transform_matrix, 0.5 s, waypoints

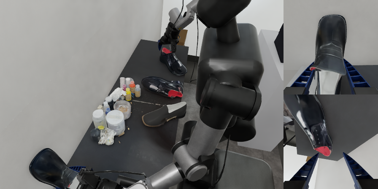R 311 -544 143, 23 -29 -93, 87 50 6, 82. L 505 481 125, 100 0 -4, 0 -100 0, 77. Camera 122 687 922, 20 -67 -71, -96 -29 0
right matrix: -0.447 0.865 0.228 0.311 0.818 0.498 -0.287 -0.544 -0.362 0.058 -0.931 0.143; gripper: 0.082
left matrix: 0.045 0.000 0.999 0.505 -0.002 -1.000 0.000 0.481 0.999 -0.002 -0.045 0.125; gripper: 0.077

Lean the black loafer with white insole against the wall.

right matrix: -0.668 0.703 0.242 0.285 0.665 0.711 -0.229 -0.547 -0.333 0.007 -0.943 0.140; gripper: 0.102
left matrix: 0.042 -0.001 0.999 0.505 -0.004 -1.000 0.000 0.481 0.999 -0.004 -0.042 0.126; gripper: 0.036
